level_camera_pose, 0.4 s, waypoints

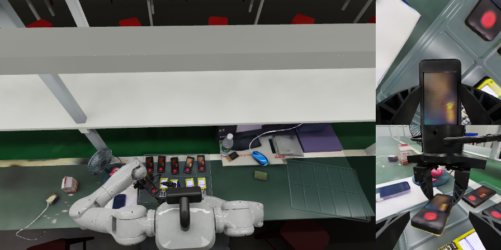R -168 1288 372, -84 34 42, 45 0 89, 79. L -248 1331 421, 10 99 -5, 73 -4 68, 55. Camera 1391, 1 83 56, 100 -1 0
R458822343416534542545500589079 L438833355510599495573496568055

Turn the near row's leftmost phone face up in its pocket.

R458822343416534542545500589080 L439831354516598492552499586044
